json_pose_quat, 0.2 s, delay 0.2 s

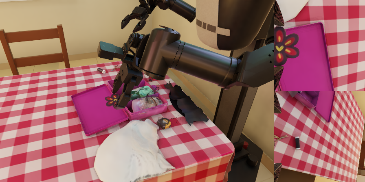R 264 -452 202, 76 28 -58, 35 -94 0, 92. L 502 43 108, 37 -28 -89, -23 -95 20, 76. Camera 675 650 546, -33 -78 -53, -92 40 0
{"right": {"position": [0.264, -0.452, 0.202], "rotation": [0.082, -0.876, -0.157, -0.449], "gripper": 0.092}, "left": {"position": [0.502, 0.043, 0.108], "rotation": [0.123, 0.967, -0.093, 0.203], "gripper": 0.076}}

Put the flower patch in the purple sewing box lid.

{"left": {"position": [0.530, -0.029, 0.066], "rotation": [0.121, 0.966, -0.118, 0.196], "gripper": 0.065}}
